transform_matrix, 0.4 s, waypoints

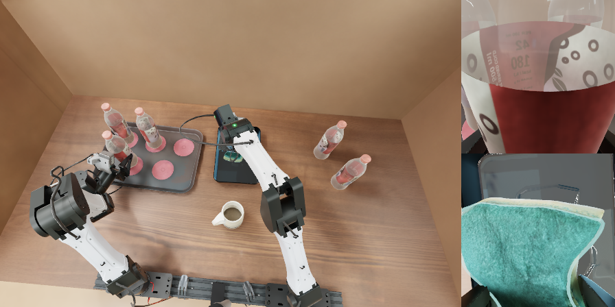R 489 -10 109, 37 -2 -93, -6 -100 0, 54. L 419 408 98, 96 -25 -9, -25 -97 -2, 62. Camera 26 -20 895, 48 2 -88, 8 -100 2
right matrix: 0.927 -0.062 0.369 0.489 -0.059 -0.998 -0.019 -0.010 0.370 -0.004 -0.929 0.109; gripper: 0.054
left matrix: 0.082 -0.253 0.964 0.419 -0.045 -0.967 -0.250 0.408 0.996 -0.023 -0.091 0.098; gripper: 0.062

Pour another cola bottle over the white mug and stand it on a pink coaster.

right matrix: 0.910 -0.143 0.390 0.507 -0.131 -0.990 -0.057 -0.026 0.394 0.001 -0.919 0.064; gripper: 0.030
left matrix: 0.121 -0.255 0.959 0.413 -0.008 -0.967 -0.256 0.402 0.993 0.023 -0.119 0.085; gripper: 0.049
